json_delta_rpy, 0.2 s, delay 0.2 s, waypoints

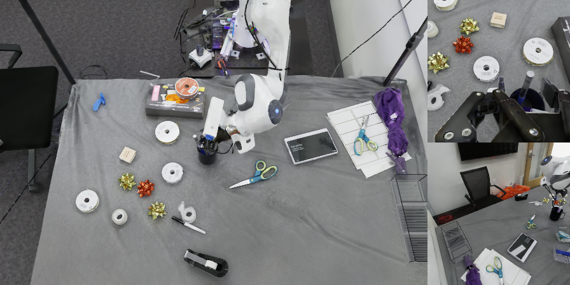R 618 -208 227, -14 -63 -76, -98 22 0, 54. Camera 1208 -183 1381, -45 1 -90, 0 100 1

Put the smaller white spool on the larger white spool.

{"arm": {"position": {"x": 89.1, "y": -41.0, "z": -56.8}, "rotation": {"roll": 22.8, "pitch": -8.2, "yaw": -17.2}, "grip": 1.00}}
